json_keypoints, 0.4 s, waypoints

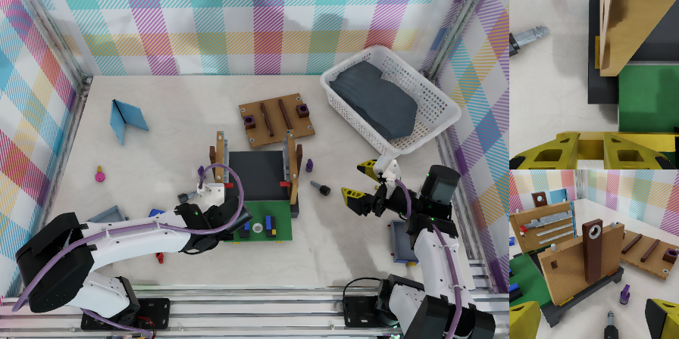R 259 -227 190, 59 78 -21, 80 -60 1, 69. L 213 101 72, 54 1 -84, 1 -100 -1, 15. Camera -159 -6 967, 50 1 -87, -1 -100 -1
{"right": {"points": [188.4, -320.9, 215.9, 223.5, -200.8, 189.6, 294.5, -254.0, 190.8]}, "left": {"points": [148.3, 99.7, 172.8, 213.0, 83.7, 71.4, 212.6, 118.9, 71.8]}}

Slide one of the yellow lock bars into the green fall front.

{"right": {"points": [188.4, -320.8, 216.1, 223.3, -200.5, 189.8, 294.5, -253.8, 191.1]}, "left": {"points": [147.9, 93.7, 173.0, 213.8, 85.3, 72.6, 213.6, 105.3, 72.7]}}
